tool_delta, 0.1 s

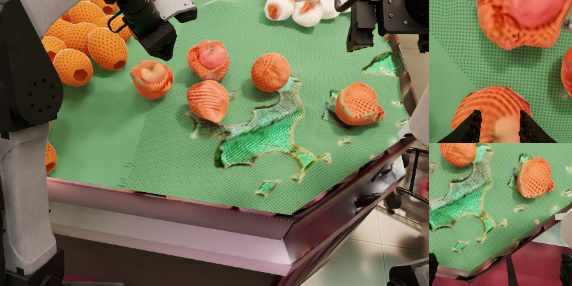R 223 248 354, 0 87 49, 100 2 -5, 94. L -124 398 561, 17 94 30, 59 15 -79, 32. Camera 559, -3 79 61, 100 3 0

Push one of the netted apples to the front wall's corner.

L516509512494500511499
